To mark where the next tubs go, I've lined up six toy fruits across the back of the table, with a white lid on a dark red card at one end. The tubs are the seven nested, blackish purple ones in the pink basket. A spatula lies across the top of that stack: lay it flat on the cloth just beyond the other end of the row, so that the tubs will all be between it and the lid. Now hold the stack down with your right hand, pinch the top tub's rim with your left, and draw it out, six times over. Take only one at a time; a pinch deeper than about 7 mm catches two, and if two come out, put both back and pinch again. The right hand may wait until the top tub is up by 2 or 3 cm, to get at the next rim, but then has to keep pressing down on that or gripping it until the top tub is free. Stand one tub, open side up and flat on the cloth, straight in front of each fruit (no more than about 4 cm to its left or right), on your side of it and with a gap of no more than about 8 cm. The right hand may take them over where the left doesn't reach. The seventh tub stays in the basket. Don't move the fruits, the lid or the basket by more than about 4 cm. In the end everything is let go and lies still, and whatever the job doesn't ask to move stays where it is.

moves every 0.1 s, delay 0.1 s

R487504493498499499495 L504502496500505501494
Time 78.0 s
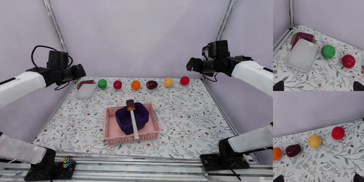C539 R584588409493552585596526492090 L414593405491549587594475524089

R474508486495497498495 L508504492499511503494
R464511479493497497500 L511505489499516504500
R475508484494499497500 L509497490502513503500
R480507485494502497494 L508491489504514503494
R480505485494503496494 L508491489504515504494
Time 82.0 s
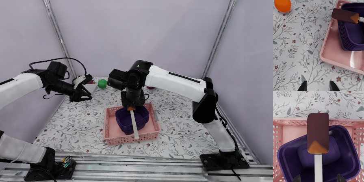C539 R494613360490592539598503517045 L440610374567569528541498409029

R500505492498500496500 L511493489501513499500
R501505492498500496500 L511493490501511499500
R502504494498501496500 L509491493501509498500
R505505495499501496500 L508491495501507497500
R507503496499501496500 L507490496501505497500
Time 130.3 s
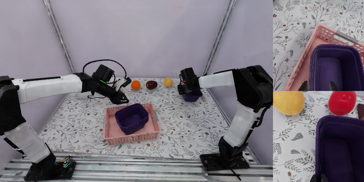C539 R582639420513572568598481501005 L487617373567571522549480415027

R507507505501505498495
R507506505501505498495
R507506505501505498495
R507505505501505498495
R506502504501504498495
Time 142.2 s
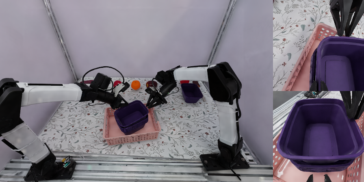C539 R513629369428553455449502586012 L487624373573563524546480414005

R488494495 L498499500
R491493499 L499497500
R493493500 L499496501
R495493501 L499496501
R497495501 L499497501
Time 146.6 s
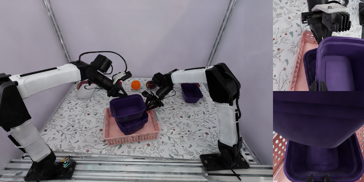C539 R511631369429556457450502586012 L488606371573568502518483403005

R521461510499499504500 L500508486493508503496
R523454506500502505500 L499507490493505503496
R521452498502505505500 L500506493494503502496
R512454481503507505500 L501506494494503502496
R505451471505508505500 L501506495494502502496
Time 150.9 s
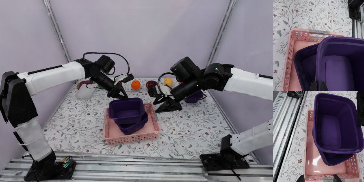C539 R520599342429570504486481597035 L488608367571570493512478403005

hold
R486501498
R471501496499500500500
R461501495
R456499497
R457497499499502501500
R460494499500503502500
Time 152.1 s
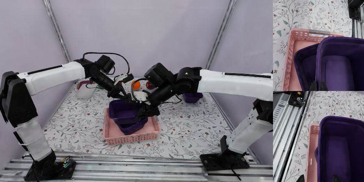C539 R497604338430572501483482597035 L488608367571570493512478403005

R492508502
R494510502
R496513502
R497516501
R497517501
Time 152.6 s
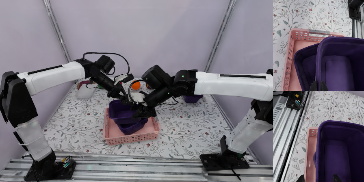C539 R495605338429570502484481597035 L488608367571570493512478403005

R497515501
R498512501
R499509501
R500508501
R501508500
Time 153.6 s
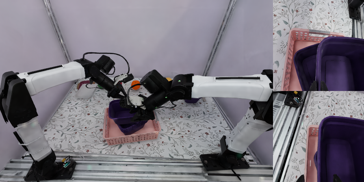C539 R494609338429571502485482597035 L488608367571570493512478403005

hold
hold
R501500500500500500464
R500500500500500500464
R500500500500500500480
R501500499499499500495
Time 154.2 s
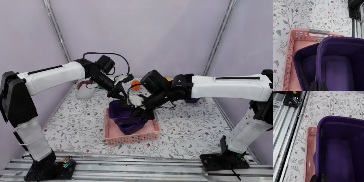C539 R494609338429571503486482597005 L488608367571570492512477403005

R501500498499499500495
R501500499499499500495
L500500501500500500524
L500500500500500500524
R500500498 L500500500500500500521
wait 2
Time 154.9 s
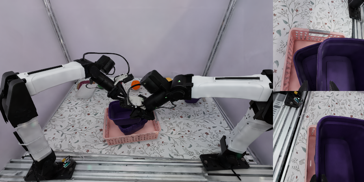C539 R494609338429571502485483597005 L488608367571570492512477403028

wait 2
L498487500
L496475500
R509499509501508500495 L489470500
R518500519501516500495 L481470500
R527500528501523500495 L481484498
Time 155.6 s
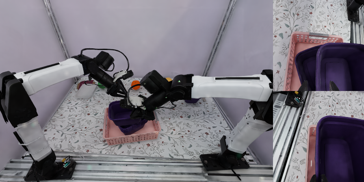C539 R495611338431572502487484598005 L487601368572569494512479403028

R531492535503528502495 L485491495
R531484542504531504495 L493490493
R530484544504533504495 L497488494500503498500
R530488545504533503495 L498487495501502498500
R531492546504533503495 L499487496501502497500
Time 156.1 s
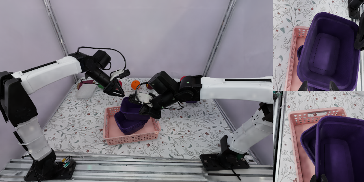C539 R506611348436573523516483597005 L484602368570571492513477404028

R533493547504533502495 L499490497
R534491549504534503495 L499494499
R534489550504534503495 L500505502500495499500
R536490550504534502495 L502516505500491500500
R529491537504526502495 L503517505500491501500
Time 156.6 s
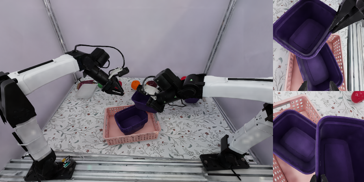C539 R516612363448573544547482586005 L483599367572569493512477403028

R529492537504524501495 L504523508501488502500
R529492539504524501495 L507525512502486502500
R527492536503522501495 L506526511501487502500
R529493541503524501495 L507526511502486502500
R528493542503525501495 L508525514503485501500
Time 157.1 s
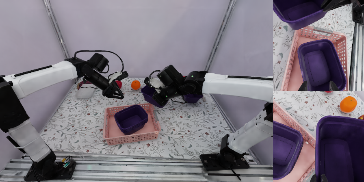C539 R525612374460573555566481573005 L483605368572570500523476406028

R525492540504523501495 L506524512503486501500
R527491543504524501495 L507524512502486501500
R528490544504524500495 L507523514503485501500
R526489541504522500495 L506522513503486501500
R529489543504523500495 L506524512503485501500
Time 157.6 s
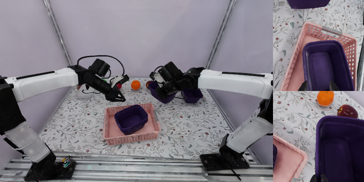C539 R532613388474573563581481556005 L484613369570571509535477409028

R531491543504524500495 L506524513503484501500
R529490541504523500495 L505522512503485501500
R531492543505524499495 L505516511503488501500
R532494543504525499495 L503510510503491500500
R530494538504523499495 L503507508503493500500
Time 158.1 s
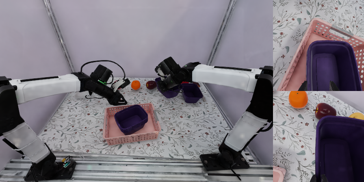C539 R540614401489573567591481537005 L485617371568571517545478414028

R529503537504524499495 L502508506503495500500
R527512534504524499495 L502509504502496501500
R523513530505521499495 L501509504502496501500
R518520527505520499495 L501508503502497501500
R513522524507519500495 L501505503
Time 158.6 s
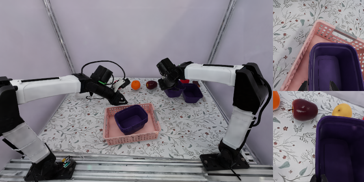C539 R547623410505576565596479518005 L486619372567571520548479415028

R509524521508518500495 L501502503
R509519517508515500495
R509519513507513499495
R508515511507511499495
R507513511507510499495
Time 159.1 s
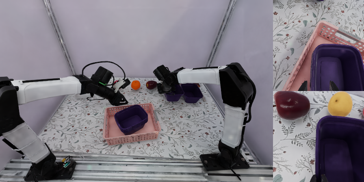C539 R548633414512575566598480506005 L486619373567571523549480415028

R507513510506509499495
R508508508506508498495
R508505507506507498495
R508503506506506498495
R508504505506505498495
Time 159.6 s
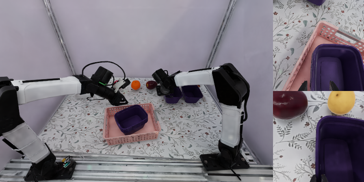C539 R548638416514574566598480502005 L486619373567571523549480415028

R508506505505505498495
R508507505505505497495
R508506506505505497495
R508504505505505497495
R508502504504505497495
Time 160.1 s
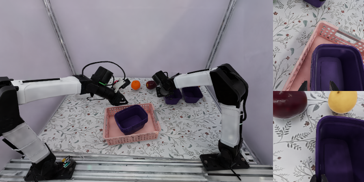C539 R548641416514573567598481501005 L486619373567571523549480415028

R508501503503504497495
R508501502503504497495
R508501502503504498495
R507501501503504497495
R507501502502504498495
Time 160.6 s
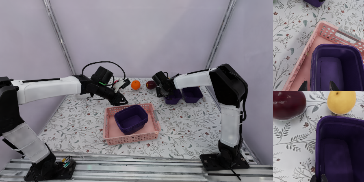C539 R548641416515572568598480500005 L486619373567571523549480415028

R505500501501503498495
R504499501
R502498500
hold
hold
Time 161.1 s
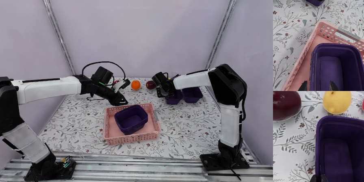C539 R549641417518571568598479497005 L486620372567571522549480415028

hold
R500499500500500500533
R500499500500500500533
R500499500500500500527
hold
hold
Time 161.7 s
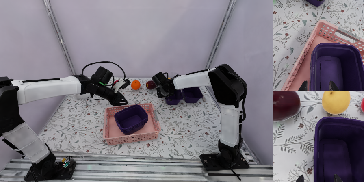C539 R550641417519571568597478496037 L486620372567571522549480415028

hold
R499492500
R499485500
R498472499
R497460499
R497451495
R498446491
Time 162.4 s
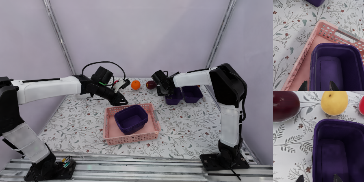C539 R550636417520572567597476497037 L486620372567571522549480415028

R495455486502492503500
R491469482502484505500
R489483479500477505500
R484492479499471506500
R477493484500469507495
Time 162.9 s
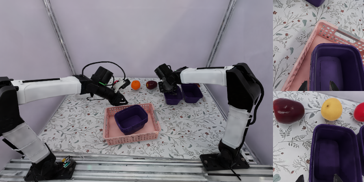C539 R549627411511572569597479506037 L486619372567571522549480415028

R474491485501467509495
R474489486502467510494
R475487487502466510500
R475486487503466510500
R474487486503466510500
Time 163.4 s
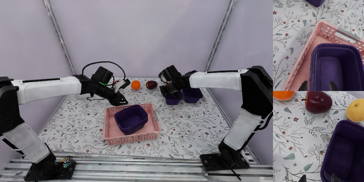C539 R544628404482574564590486541030 L486619372567571522549480415028

R474488483503466510495
R474488482502465510495
R475486481503465511495
R475485481503465511500
R476486479503465511500
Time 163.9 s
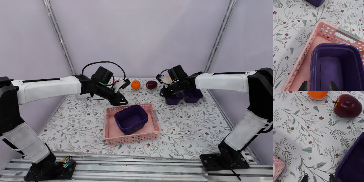C539 R539628398458574552573494568024 L486619372567571522549480415028

R475485478503464512500
R476486476503464512495
R477487475503464512495
R478489473502464511495
R478491472501464511500
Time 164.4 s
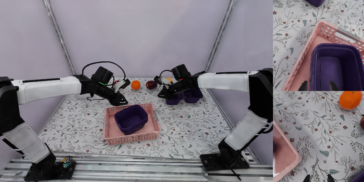C539 R534626393437569535547498588020 L486619372567571522549480415028

R479492472500464510500
R479492473500464510500
R480490473500464511495
R481490472500464512495
R483490471499465512494
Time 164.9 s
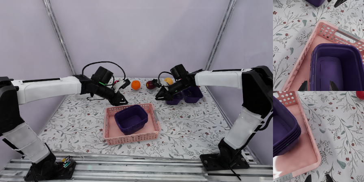C539 R528626386425566509513501599014 L486619372567571522549480415028

R484491470498465512500
R485491470498466512500 L501514502
R487491471497468512500 L502525504
R490491473497473511500 L502529505
R489492472496473511500 L501532503
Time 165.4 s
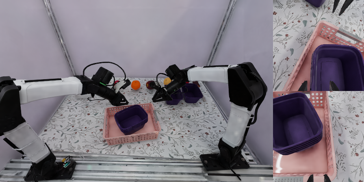C539 R524627381423562484481502598012 L487623373567571522549480415028

R488493472496473512500 L500528503
R486496474495476511500 L500520502
R486499473495481510500 L499515502
R488498474494485509500 L498512500
R489494479495489509500 L498510500
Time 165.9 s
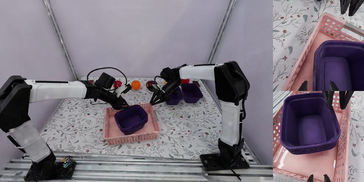C539 R521630376427560467459501591012 L487629374567571522549480415028

R489494484495491509500 L498511498
R489495486495492508500 L497512498
R489495486495493508500 L496513498
R489495486495493508500 L496513498
R491492488495494508500 L496513497
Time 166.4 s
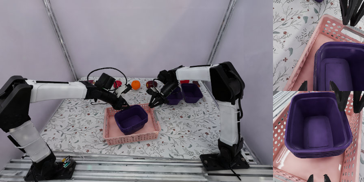C539 R519632374429560462454501589012 L487629374567570523549481415028

R492491490495496508500 L497511497
R493490491494497508500 L496511497
R493489491494497508500 L496510498
R493489491494497508500 L496510498
R493489491494497508500 L497509498
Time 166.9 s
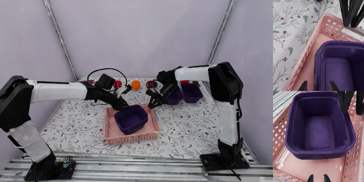C539 R518632373430560461452501588012 L487631374567571522549480415028

R494490492495497507500 L499505499
R495491493496498506500
R496492495497499505500
R498495497498500503500
R499497499
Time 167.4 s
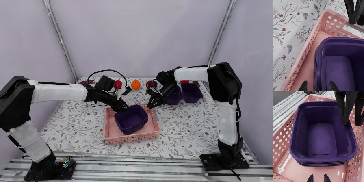C539 R516630371427553457450501586012 L487632374567571522549480415028

hold
hold
hold
hold
L499500499499500500472
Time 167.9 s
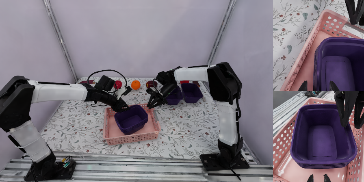C539 R516629371427553457450501586011 L487632374567571522549480415028

L499501499499500500472
L500500499499500500485
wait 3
L499492499500500500496
L500484499501500499496
L500481499502500496496
L499477499504499494496
L499477498505499492496
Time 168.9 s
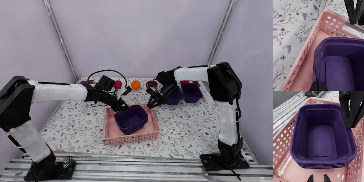C539 R516629371427553457450501586011 L487632373568570521548480415005

L499477498506499491496
L499478499506499491496
L501479501505499492496
L501479502504499493496
L501480503503499494496
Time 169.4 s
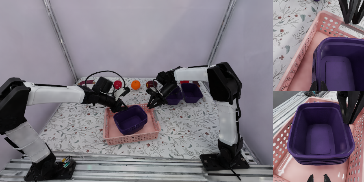C539 R516630371427553457450502586011 L486631372570567523547480414005

L501480503503499495496
L500480503503499495496
L500481503503499495496
L500482503503499495496
L500486504503499497496
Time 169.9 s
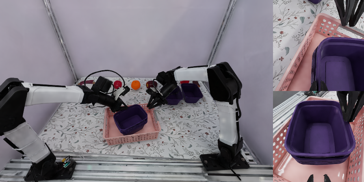C539 R516630371427553457450502586011 L486628372572565523546479414005

L501493503
L500499502
hold
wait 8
R490500494 L499501500
R481500489500499500500 L498500499
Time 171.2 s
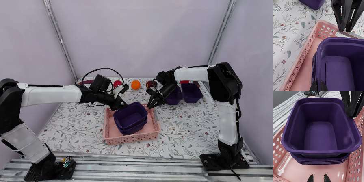C539 R516630371427553457450502587011 L486626372573564525547480414004

R476499485 L497500499
R477499488 L496500498
R484500494 L497500498
R488502499 L497500498
R490502499 L498500498
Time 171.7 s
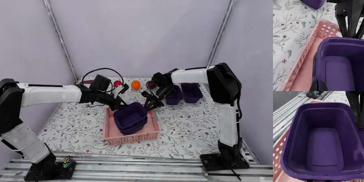C539 R510630366428554456449503586011 L486626372573564525547480414004

R491502498 L498499498
R493504499 L499498498
R495505499501498503500 L500498498
R496504500501498503500 L500497499
R497506499
